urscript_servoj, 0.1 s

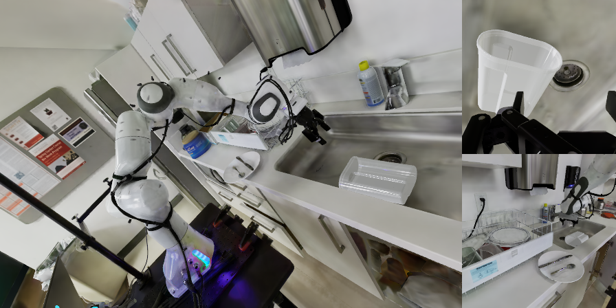R joints 30 47 -43 -108 20 154 50, 659 -170 69, 13 -35 -93, 93 37 0, 87. Camera 82 -744 615, 31 85 -43, 66 -51 -55
servoj([0.5308, 0.8275, -0.7436, -1.8818, 0.3553, 2.6813, 0.8744])
rq_move(3)

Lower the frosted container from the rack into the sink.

halt
